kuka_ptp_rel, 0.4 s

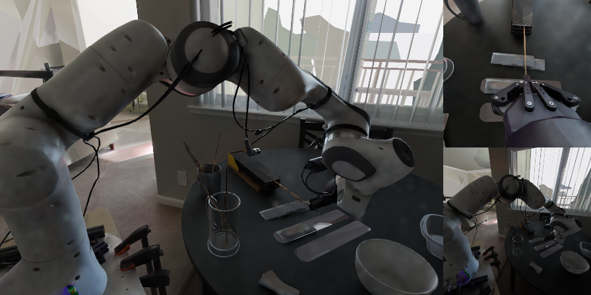R joints -4 54 -22 -82 58 109 47, 677 -105 68, 7 60 -80, 99 -12 0, 4. Camera 52 -504 562, 51 76 -39, 83 -56 1

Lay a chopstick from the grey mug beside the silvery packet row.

PTP_REL {A1 0.30, A2 -0.02, A3 0.00, A4 -0.24, A5 0.20, A6 0.24, A7 0.00}
GRIP(0.2)
